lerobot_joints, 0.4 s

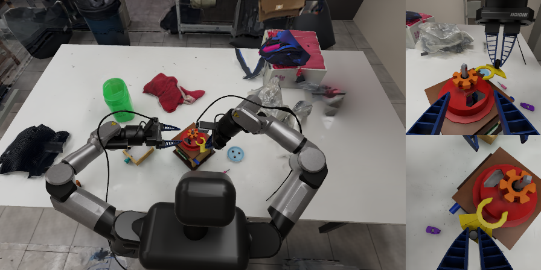R joints -111 -64 73 -89 53 -76 53, 387 -25 183, -1 49 -87, 100 1 0, 12. L joints -86 90 -86 -97 7 -50 9, 422 109 200, 19 -96 -23, -98 -20 4, 61. Camera -130 -32 1051, 55 3 -83, 5 -100 0
{"right_j1.pos": -110.9, "right_j2.pos": -63.5, "right_j3.pos": 73.4, "right_j4.pos": -89.0, "right_j5.pos": 52.5, "right_j6.pos": -76.1, "right_j7.pos": 53.3, "right_grip.pos": 11, "left_j1.pos": -85.9, "left_j2.pos": 90.4, "left_j3.pos": -85.8, "left_j4.pos": -97.0, "left_j5.pos": 7.2, "left_j6.pos": -49.7, "left_j7.pos": 8.9, "left_grip.pos": 60}

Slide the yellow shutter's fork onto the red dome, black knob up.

{"right_j1.pos": -112.6, "right_j2.pos": -62.8, "right_j3.pos": 77.0, "right_j4.pos": -87.9, "right_j5.pos": 51.0, "right_j6.pos": -74.1, "right_j7.pos": 50.6, "right_grip.pos": 0, "left_j1.pos": -82.4, "left_j2.pos": 91.3, "left_j3.pos": -85.1, "left_j4.pos": -98.7, "left_j5.pos": 11.4, "left_j6.pos": -48.7, "left_j7.pos": 13.7, "left_grip.pos": 61}
